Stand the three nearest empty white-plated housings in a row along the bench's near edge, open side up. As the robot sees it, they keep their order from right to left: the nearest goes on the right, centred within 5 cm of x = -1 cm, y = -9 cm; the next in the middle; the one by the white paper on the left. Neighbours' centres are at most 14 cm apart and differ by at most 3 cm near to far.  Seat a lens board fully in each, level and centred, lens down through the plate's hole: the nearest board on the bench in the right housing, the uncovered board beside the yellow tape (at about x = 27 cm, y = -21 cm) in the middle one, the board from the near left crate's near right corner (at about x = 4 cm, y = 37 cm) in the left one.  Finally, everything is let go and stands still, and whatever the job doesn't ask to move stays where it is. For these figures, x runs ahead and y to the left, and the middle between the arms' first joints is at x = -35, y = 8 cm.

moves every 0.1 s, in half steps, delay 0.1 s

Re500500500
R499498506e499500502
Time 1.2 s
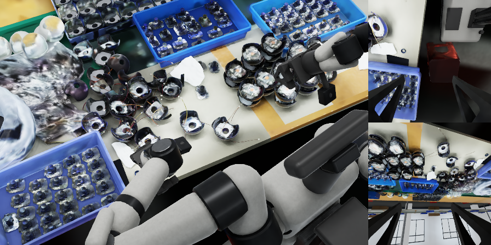C559 R571733432465583544420498440089e654730388 L482782375498600503559503419089e469696298

R501498512499502502500e497502505
R500496518497504505500e497504507
R500490525497504507500e496504509
R499490529498504509500e494504512
R498490535496506511500e493506514
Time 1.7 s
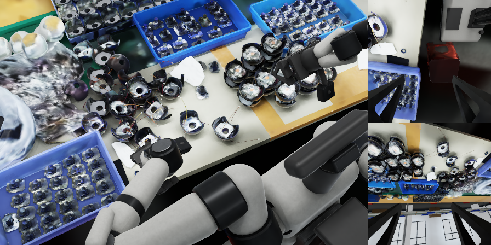C559 R570734436464583542419494441089e654730390 L482782375498600503559503419089e469696298

R496492538494506512500e491506516
R495490540494506512500e490506521
R492490543493506512500e489506523
R490492545493506514500e487506525
R489492548493506514500e485506526
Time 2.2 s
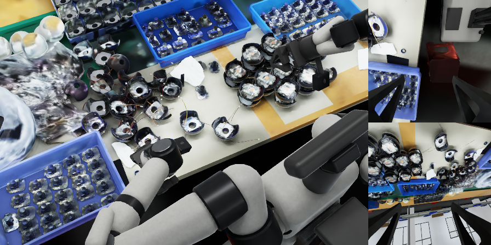C559 R569735445458583537418483446089e651732394 L482782375498600503559503419089e469696298

R486494546491506514500e484504528
R482496547489506513500e481504531
R477498544489504513500e479502532
R473500543491502512500e477500532
R466502539490500511500e475500535
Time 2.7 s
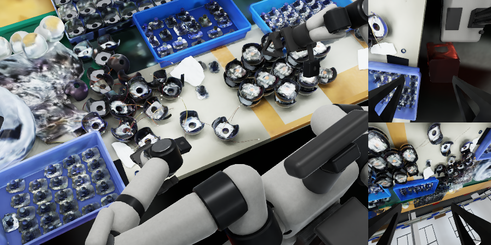C559 R564738456451582528419468451089e646733402 L482782375498600503559503419089e469696298

R463506535488500509500e473498535
R458506530488498509500e471496535
R453508525490498509500e471492533
R447512518491496504500e469490534
R443514513490494502500e465488535
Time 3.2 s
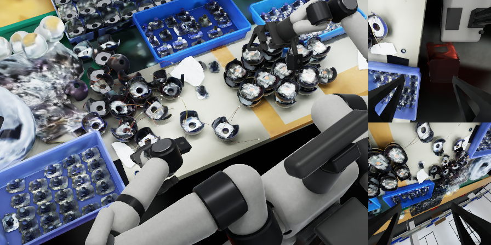C559 R553745461447583515422458454089e639732410 L482782375498600503559503419089e469696298

R440514506490492502500e463484535
R438514498492490500500e463482533
R439518492493488497500e463478533
R439518485495486495500e462476531
R444520480496486493500e462472529
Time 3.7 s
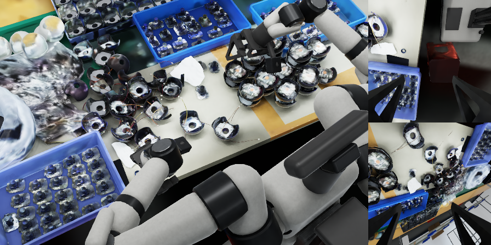C559 R540753459449586502425456451089e632729417 L482782375498600503559503419089e469696298

R447522473498486490500e463470525
R452524470499486488500e462468523
R457526467501484487500e464468521
R464526467503484487500e463466519
R472528468503484485500e465464516
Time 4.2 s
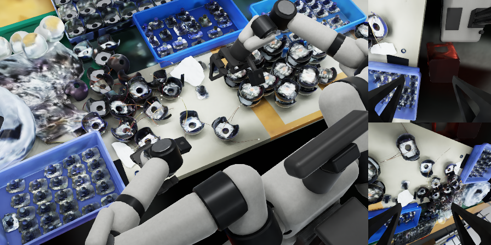C559 R529764449460591492428463442089e623723423 L482782375498600503559503419089e469696298

R478528468505484485500e466464514
R487528472509484484500e470464511
R494528475509484484500e471464509
R501528479509486484500e473464506
R506526482510486483500e477466505
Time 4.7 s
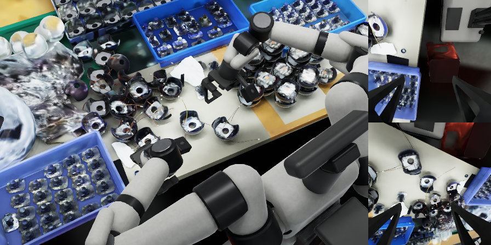C559 R527776438479597490433478429089e615714425 L482782375498600503559503419089e469696298

R509524486510486483500e478468503
R512522491511488485500e480470503
R516520496509490488500e484472502
R518516498509492488500e485474499
R517512502509492488500e487476499
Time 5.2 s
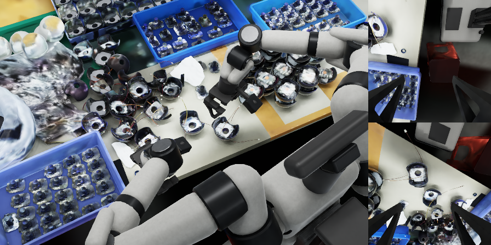C559 R532783434493600494439491421089e611708426 L482782375498600503559503419089e469696298

R513508503508492490500e487480499
R510506506507494494500e492484500
R507504504505496495500e496488499
R503500505e496492499
R499496506e498494500
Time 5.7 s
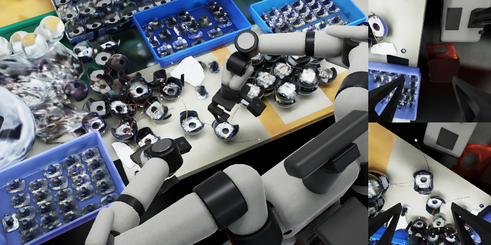C559 R535787433500600498443499418089e609705426 L482782375498600503559503419089e469696298

R499494506
R499496506
R499496506
R499496506
R499496504
hold
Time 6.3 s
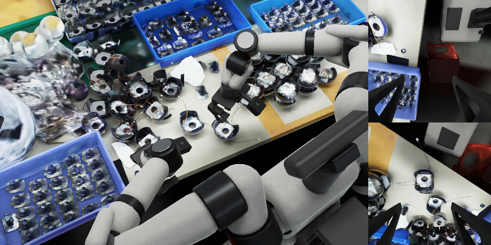C559 R535786434500600499442500418089e609705426 L482782375498600503559503419089e469697298

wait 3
R500508500 L499502506500506500500
R502516500 L497506513500510500500
R504536501 L494514526498522500500
R504552499 L494520536498530500500
R504562499498500500500 L494520546498536500500e496500538
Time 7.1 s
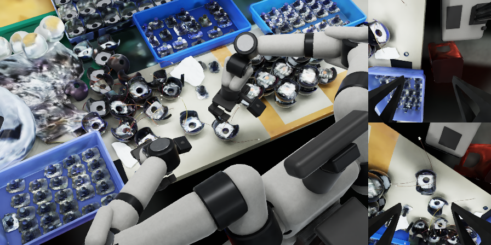C559 R536790435501600500443501418089e609707426 L481783379498600503550504413089e468697300

R502564500 L495522548498538499500e497502540
R502566500 L492518553500538500500
R503568497499500502500 L490518556500540500500
R499542496 L491520551498540500500
R499516494 L491522551498538500500
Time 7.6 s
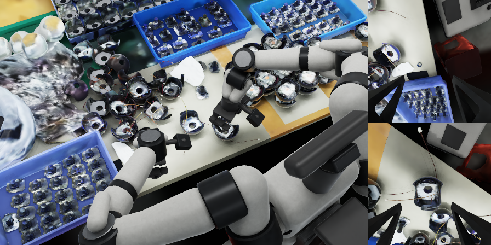C559 R538805436501600501444501417089e608717425 L479789392499600503518503402089e467700309

R496498499 L495524550498538499500
R494498501 L493524551498538499500
R494498501 L493524549498538500500
R494498501 L495526548498538500500
L497526550498538500500
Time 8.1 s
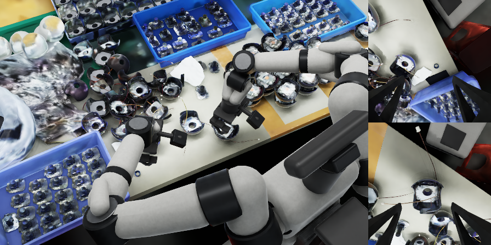C559 R537806435501600500444501417089e608718425 L476795406500600502480502402089e467707321

L495524550500538500500
L495524550500538500500
L495526550498538500500
L499524549498536499500
L504518544500530498500
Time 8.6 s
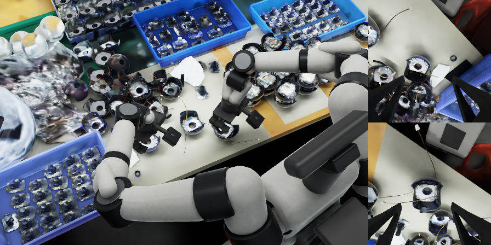C559 R537806435500600500444500417089e608718425 L474800416500600501452501412089e469714333

L502514536500524500500
L505510521501514498500
L504508518501512498500
L502508518501512498500
L498508519502510500500
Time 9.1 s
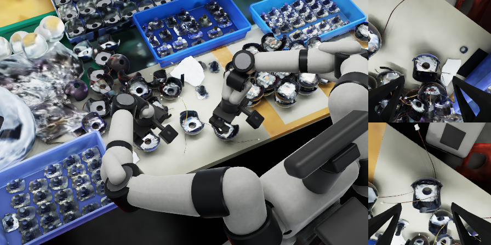C559 R537806435500600500444500417089e608718425 L473802422500600500438500422089e473718342

L504506518502510500500
L503506514500510498500
L503506514500508498500
L504506516501508498500
L505506513501508498500
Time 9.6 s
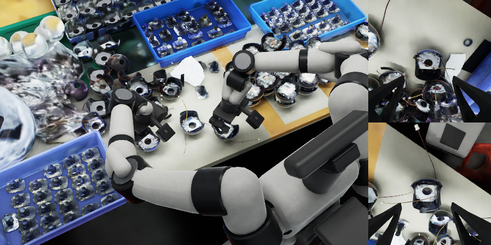C559 R537806435500600500444500417089e608718425 L473804426500600500431500428089e476719347

L504504507
L503504503
L503502503
hold
hold
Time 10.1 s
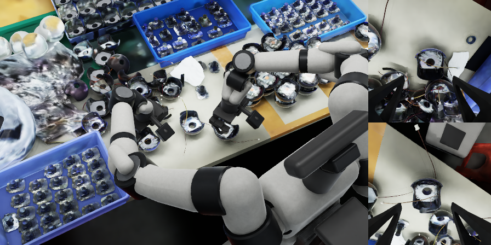C559 R537806435500600500444500417089e608718425 L473804427500600500430500429089e477720349

hold
hold
hold
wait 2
R500512498 L499512496
R500522500 L498522492
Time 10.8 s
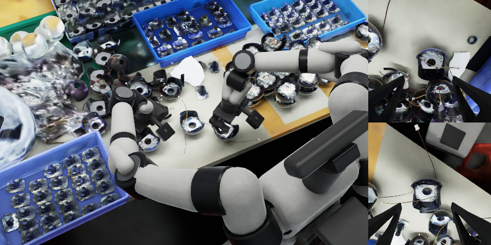C559 R537806435500600500444500417089e608719425 L473805427500600501430501429089e477720349

R501544498 L500544490500498500500
R501556498500502498500 L502558489
R501540494 L504542493
R499530494 L504534499
R496526501 L499532506
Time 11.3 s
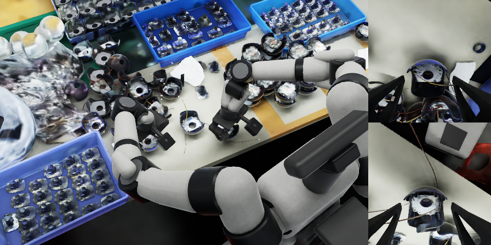C559 R537816435501600500443500418089e606725424 L473815425500600501430501428089e479725350

R500524500 L501524504
R501518496 L509518496
R498510500 L504512499
R500506502 L499506502
hold
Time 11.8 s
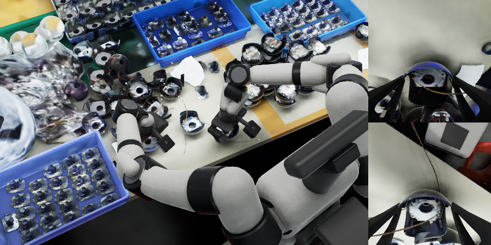C559 R537820435501600500443500418089e605728424 L472819425500600501431501428089e481727352

R500500500500500500472 L502500501500498500471
R500500502500500500472 L500500500500498500471
R500500502500500500484 L500500498500500500484
R500500500500500500490 L500500498500500500490
R500500500500500500490 L500500498500500500490
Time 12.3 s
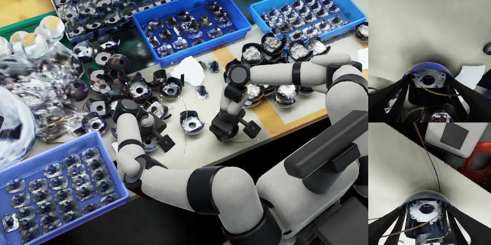C559 R537820435501600500443500418071e605728424 L473820426500600501431501428072e481727352

R500500500500500500490 L500500498500500500490
R500488500 L501488498
R500476500 L503476497
R500468502 L501468494
R502462508 L493464496
R505478503 L491476498
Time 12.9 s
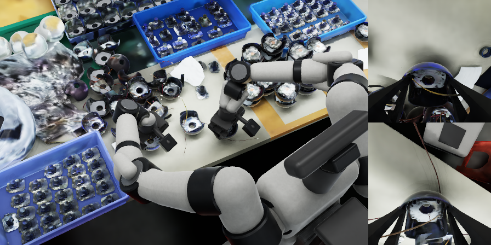C559 R536816435500600499442499419071e605726424 L475816425502600502431503428072e479726349

R506492501 L491492498
R506498501 L495498497
R506498501 L495500497
R504498501 L496498499
R504498499
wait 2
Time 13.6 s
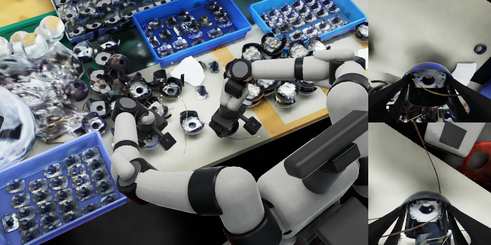C559 R536815435500600499442499418071e606724424 L474814424501600501431502428072e477725348

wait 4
R502500500500506500490 L516500488498498500490
R503500497500512500490 L531500476
R506500499500520500490 L549500464500498500490
R506500499500524500490 L549500456500494500490
R506500499502524500490 L554502449498494500490
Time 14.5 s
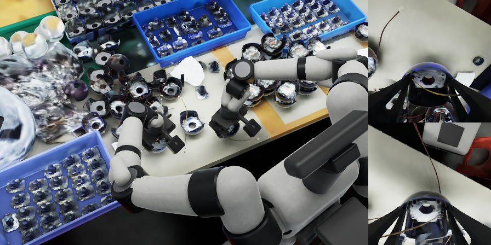C559 R537814434500600499433499426071e608723424 L483814419500600501432501427072e474724342

R506500499502516500490 L532500468
R507506496500514500490 L536506469500498500490
R507512496500518500490 L545510465502494500490
R508516492498520500490 L555514454
R511528487498514499490 L539524466
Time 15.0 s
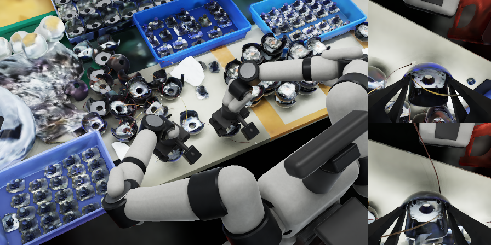C559 R538815434500600500423500436071e611722424 L493814411499600502434501425072e472723334

R510534489500508498490 L522530479498498500490
R506530492 L514524489
R503522495 L511518495
R500512498 L507506503
R498508500 L507502504
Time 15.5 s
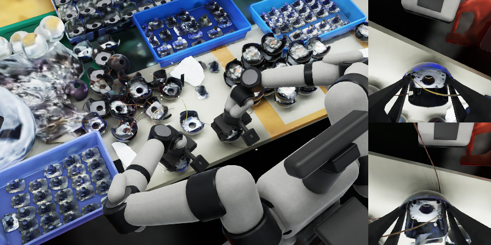C559 R540819433501600500420501440071e612724423 L497819407499600500435499424072e472725332

R498506500499500502517 L503502503501500498517
R498506499499500502517 L503502503501500498517
R500506498498500500513 L504502501501500498514
R500506500
hold
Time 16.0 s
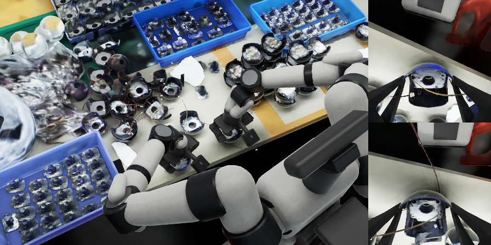C559 R540820433501600500420501440086e612725423 L497819407500600500435499424087e472725332

hold
hold
R498492500 L499492502
R498486500 L499486502
R500466502 L499466502
R499448502 L498450500
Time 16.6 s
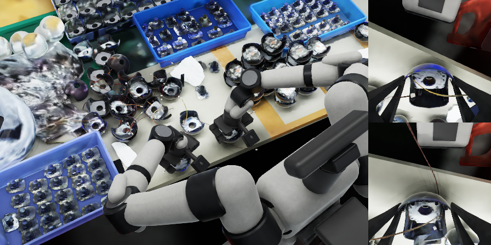C559 R539819432500600498420499440086e612724423 L498819407500600500435500424087e472725332

R502430508 L496430501
R504424507 L492424500
R505436505 L492434500
R505452505 L490450500
R508478500 L493476497
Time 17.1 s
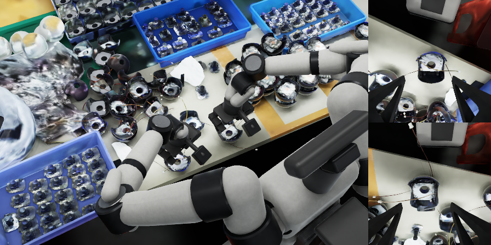C559 R538804433499600499420499440086e614716424 L498804407501600501435501424087e469717329

R508492498 L495490497
R508498498 L497496497
R506498499 L497496497
R504498499 L497496497
R504498499 L498496499
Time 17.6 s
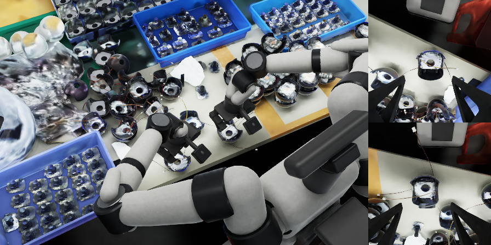C559 R539803433500600499420499440086e615714424 L498802407501600501435501424087e469716329

R504498499 L498496499
hold
hold
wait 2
R488500503500502500500 L490488494500496500500
R479502507 L479478488500492502500
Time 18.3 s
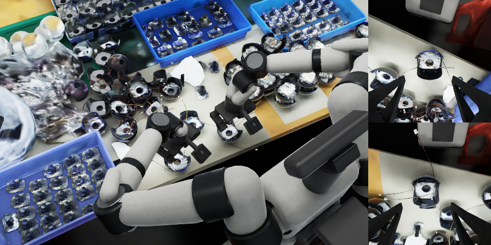C559 R539802433501600499420500440086e615714424 L498802407500600500435500424087e469715328

R458504512500504502500 L458470477500486502460
R444506517500506502500 L443468468500482500460
R448502514500506502500 L448476471500482500462
R451504509500506502500 L444486472500480502482
R448506514500506502500 L447492467502478500500
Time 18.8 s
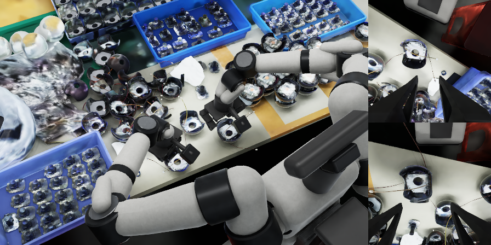C559 R531804435501600499418501442086e608718425 L487795400499600499446499416037e467708320

R444504517500506502500 L443494466502476500500
R445504511500506502500 L436496463502474500500
R445506511499506502500 L439498467504474499500
R445506513499506502500 L439498465502474500500
R445506513500506500500 L438500463502474500500
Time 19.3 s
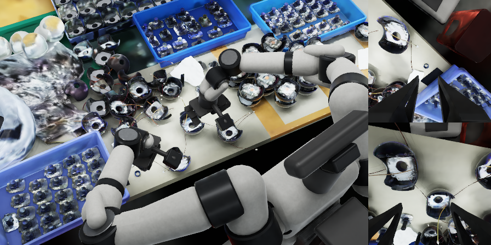C559 R519805439500600500415500447086e598722426 L473794391499600499465499406035e466703311

R446508508500506500500 L436500463502474500500
R445506511 L431502460502472500500
R466504506 L431510460502472500500
R485502499 L438520463502474500500
L447526465500478500500
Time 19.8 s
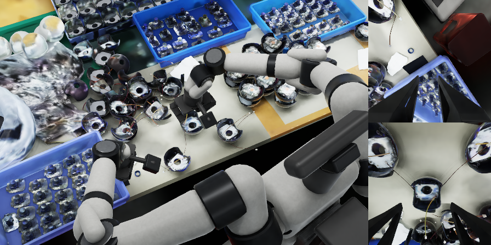C559 R509806441500600500414500449086e588725425 L456794382499600500488500401035e467699304

L471518480500488500500
L481522488502492500500
L484528493504492499500
L481534490502492500500
L486530491500494500500
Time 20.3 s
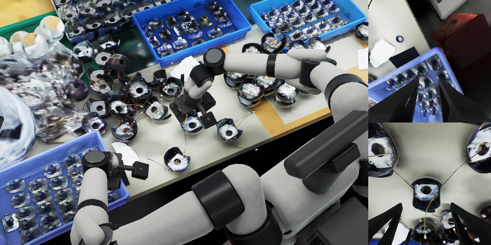C559 R509806441500600500414500449086e588725425 L450798378499600499496499400035e467700303

L491522498502496500500
L492518500502496500500
L492516500
L492516500502496500500
L494514499
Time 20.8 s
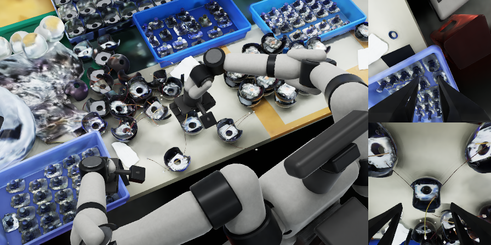C559 R508806441500600500414500449086e587725425 L448802376500600499500499400035e467703303

L493516497
L494514499502498501500
L496510501
L499508502
L501506504
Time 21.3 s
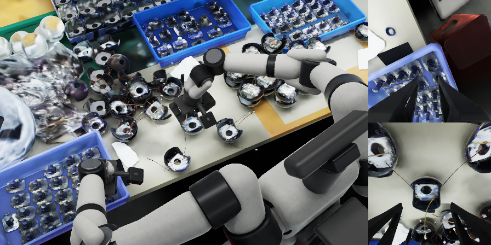C559 R508806441500600500414500449086e587725425 L447804376500600499502499400035e467703303

L500506502
L500506502
L500506502
L500506500
L500504500
hold
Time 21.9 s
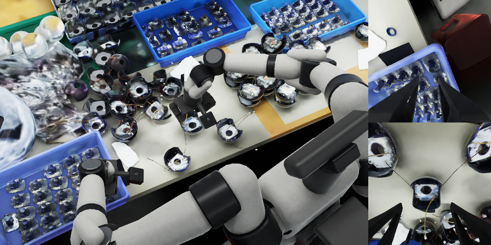C559 R508806441500600500414500449086e587726424 L447804376500600500502500400035e467704304

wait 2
R502512500 L500510498
R502524500500502500500 L499520494
R503546497 L498536490501500498500
R499558494 L497546488
R499554494496502501500 L502546489
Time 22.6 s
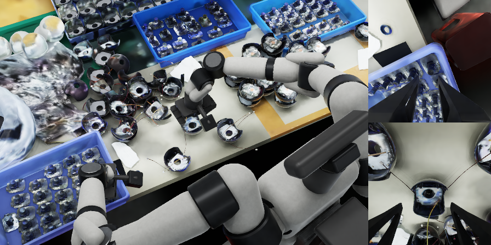C559 R510812442501600501413502450086e587728424 L446809375499600501503501400035e466706304

R496544491 L503538497
R493524496 L506526501
R495514495 L505520497
R495504497 L505512495
R496502499 L505508495
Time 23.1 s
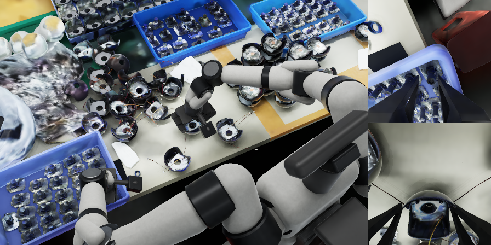C559 R510820441502600500413501451086e584733422 L445815375499600502503502400035e466710306

R496500499499500502474 L506506492497500497472
R497500497499500502474 L506506492497500497472
R497498497499500502485 L503504495498500499483
R498500499500500502490 L503502497500500498493
R498500499500500500490 L504502499500500498493
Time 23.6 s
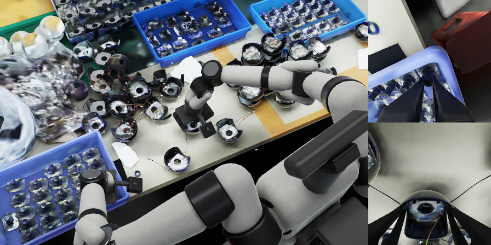C559 R509820441501600500413501451071e584733422 L445816375500600502502502400015e466711306

R500500498500500500490 L501502498498500500493
R501492498 L501484498
R502486500 L502466500
R501482498 L501448498
R505482503 L492440500
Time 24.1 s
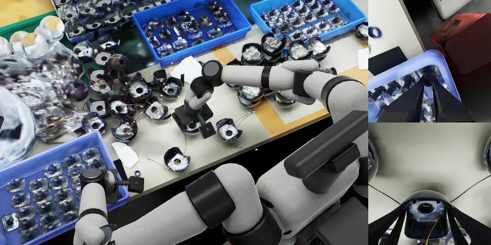C559 R509819440500600498413499451071e585732422 L447812374501600501502501400015e466709305

R503482503 L492446500
R503486503 L496458499
R505488503 L499466496
R503492503 L499476496
R503490503 L498478499
